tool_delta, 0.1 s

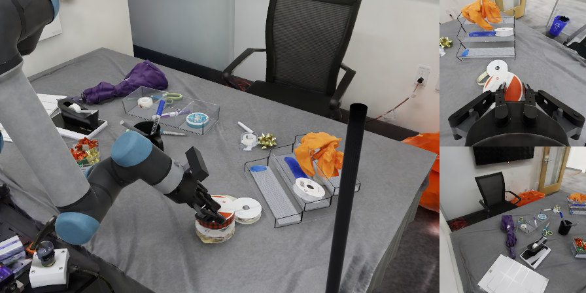R -7 751 825, 63 76 16, 25 0 -97, 38. Camera 837, 0 56 83, 100 0 0

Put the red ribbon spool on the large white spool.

R496499505500500500462
